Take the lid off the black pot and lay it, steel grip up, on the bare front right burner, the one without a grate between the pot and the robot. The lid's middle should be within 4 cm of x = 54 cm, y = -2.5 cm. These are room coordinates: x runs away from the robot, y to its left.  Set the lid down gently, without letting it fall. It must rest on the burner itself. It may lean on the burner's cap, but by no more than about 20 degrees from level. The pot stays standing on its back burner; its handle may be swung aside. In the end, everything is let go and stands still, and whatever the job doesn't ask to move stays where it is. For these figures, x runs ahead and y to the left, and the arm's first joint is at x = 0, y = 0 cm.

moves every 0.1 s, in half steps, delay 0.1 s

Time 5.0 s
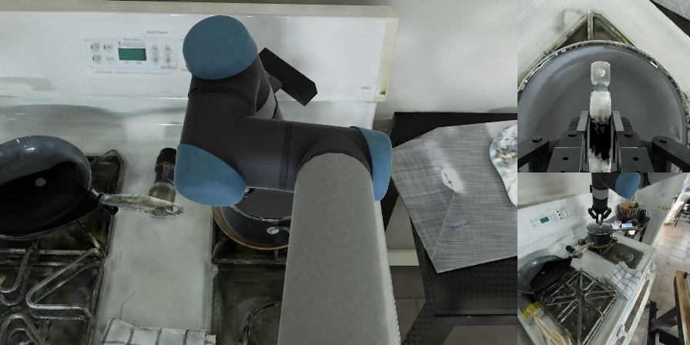C553 R509678391524594523569500428014

R500492500500500500485
R500482500
R500460500
R500442500
R500442503
R500452503
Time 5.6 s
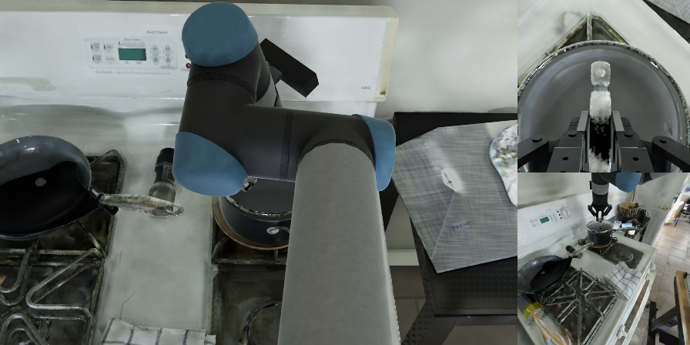C553 R509673390524594522569499428014

R500470503
R500478503
R500484503
R500484503
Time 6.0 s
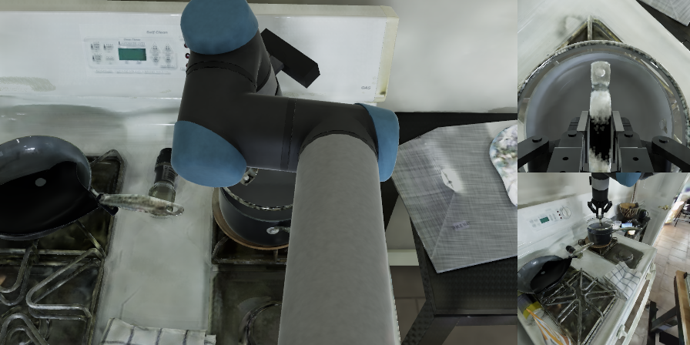C553 R509670390524594522569499428014

R500486503
R500486503
R500490503
R500492500
R500496500
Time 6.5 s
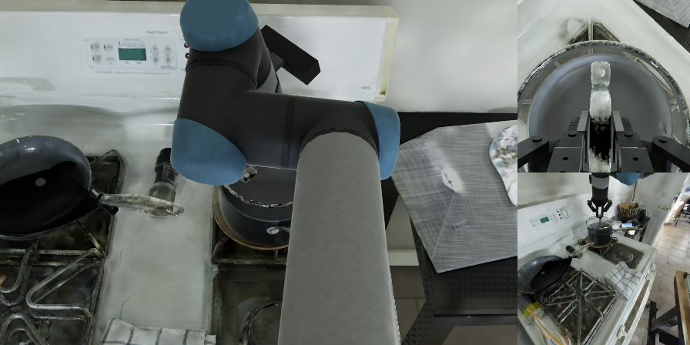C553 R509668390524594523569500428014

hold
hold
hold
R497500490
R493500480
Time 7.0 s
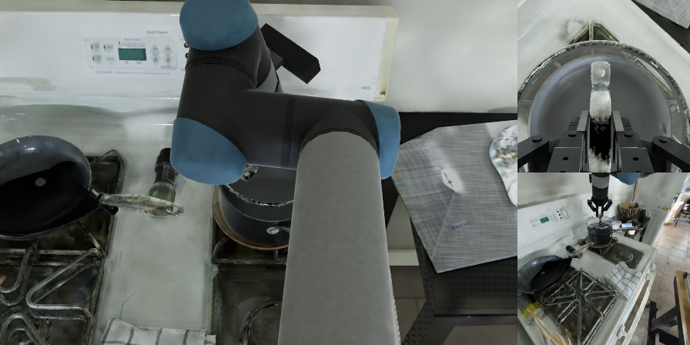C553 R509668390525594523569500428014

R481496451
R472494430
R462492400
R456492384
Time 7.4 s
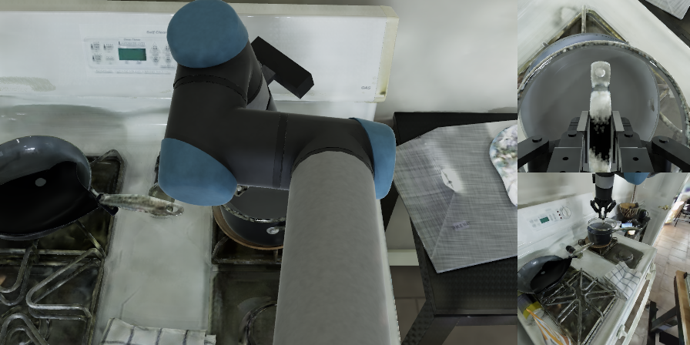C553 R505667379524594523569500428014

R453496371
R454500370
R463514381
R472524393
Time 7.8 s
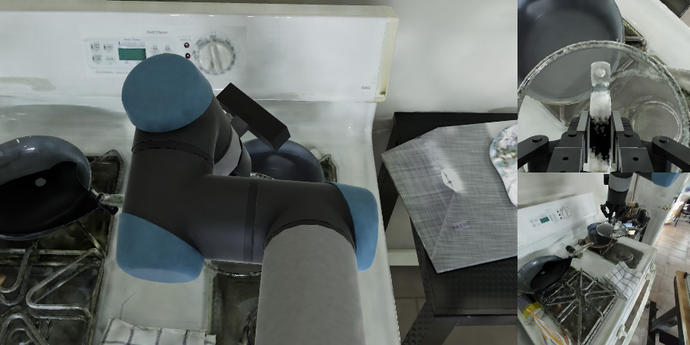C553 R498666356524594523569500428014

R487540416
R495548429
R511564451
R521574461
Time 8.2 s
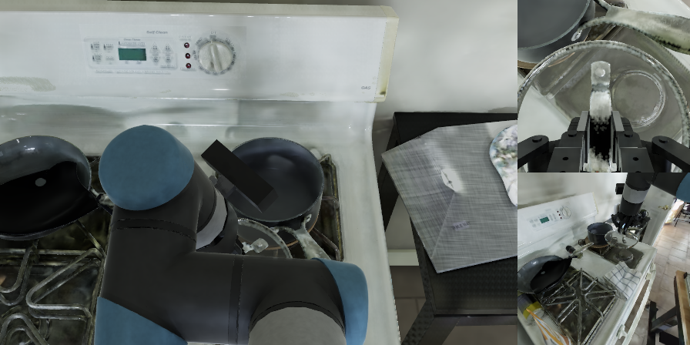C553 R496673344524594524569500428014

R544594478
R556610484
R565616493
R564612497
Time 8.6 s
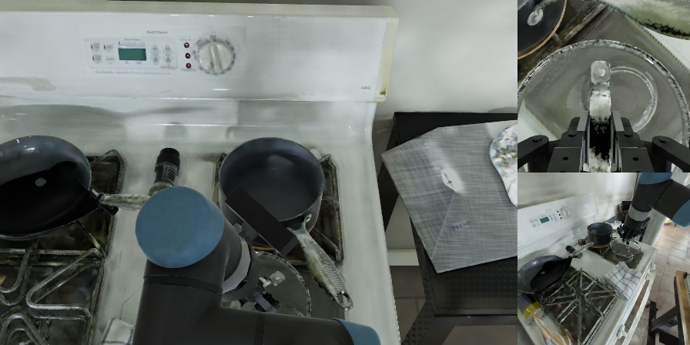C553 R504689340525594524569500428014

R550592499
R538578498
R520552497
R514540495
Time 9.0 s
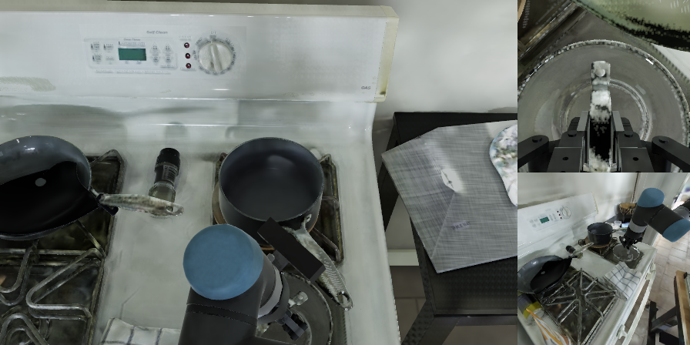C553 R513705341525594524569500428014

R505528496
R504528495
R501520496
R499514494
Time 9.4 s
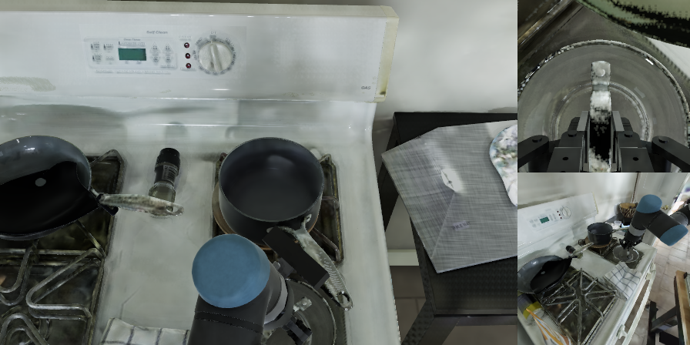C553 R514708341525594524569500428014

R499508494
R499508494
R499508494
R500506497
R500504497
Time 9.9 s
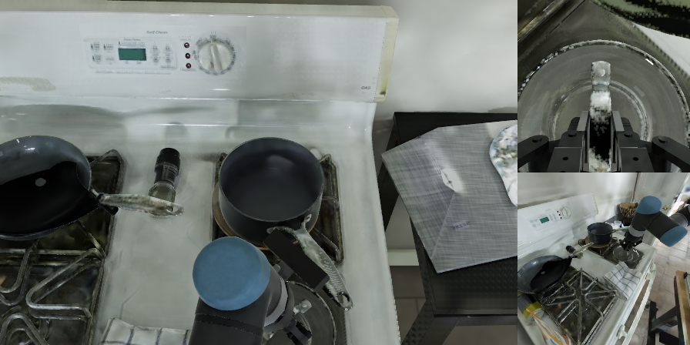C553 R514709340525594524569500428014

hold
R500502500500500500540
R500500500500500500540
R500500500500500500540
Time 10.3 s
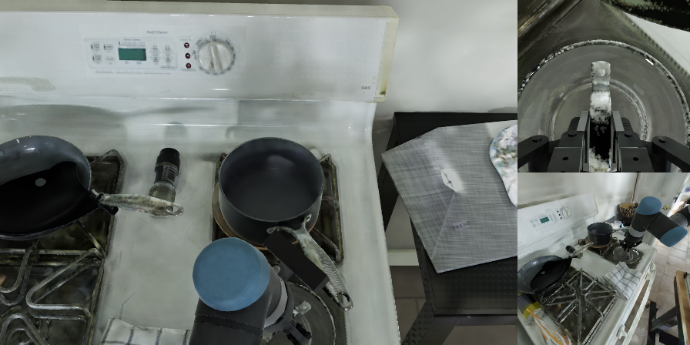C553 R514709340525594523569500428027

R500500500500500500540
R498490499500500500540
R495482496500500500534
R488456489500500500522
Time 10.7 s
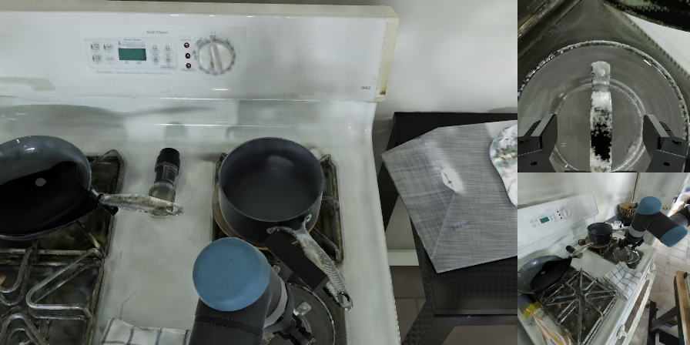C553 R514708340524594523569500428075

R483438485500500500510
R477408478
R472394477
R472396477
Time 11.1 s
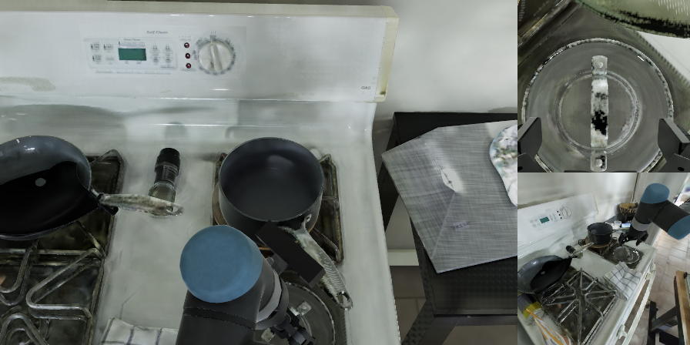C553 R511697337524594523569499428085

R477410481
R485440487
R490458493
R494480498
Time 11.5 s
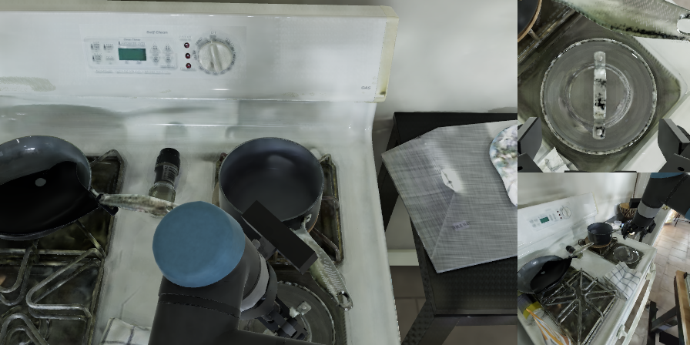C553 R507683333524594523569500428085

R497488500
R499496502
R499496502
R499496502
hold
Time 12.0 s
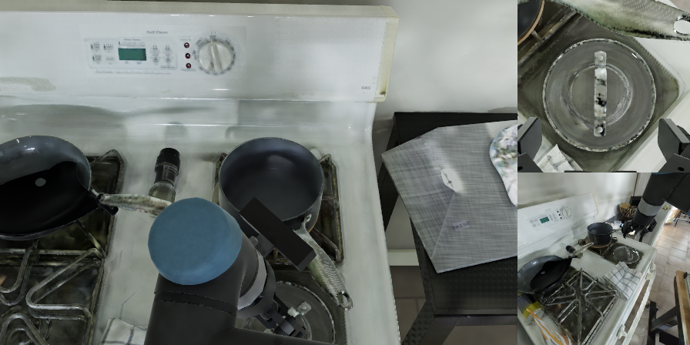C553 R507682333524594523569500428085

hold
hold
hold
hold
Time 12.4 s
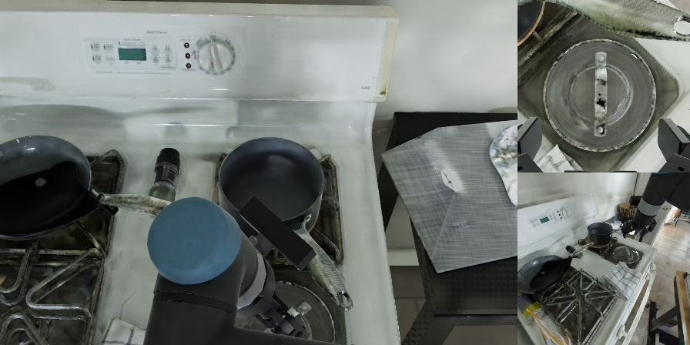C553 R507681333524594523569500428085

hold
hold
hold
hold
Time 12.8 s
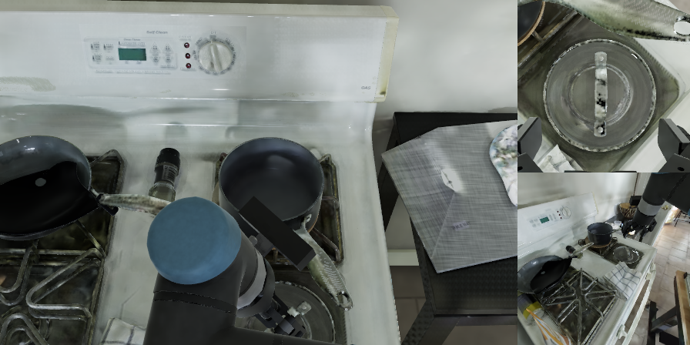C553 R506681333524594523569500428085

hold
hold
hold
hold
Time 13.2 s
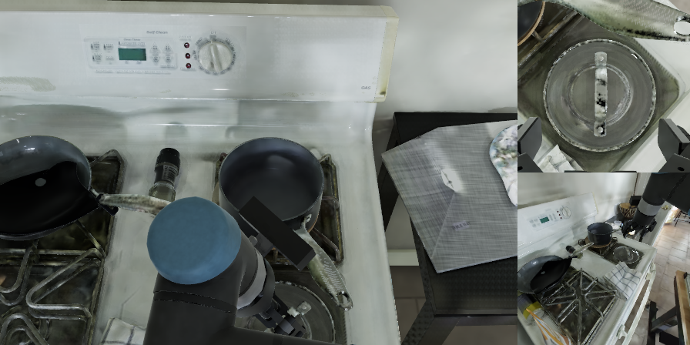C553 R506681333524594523569500428085

done
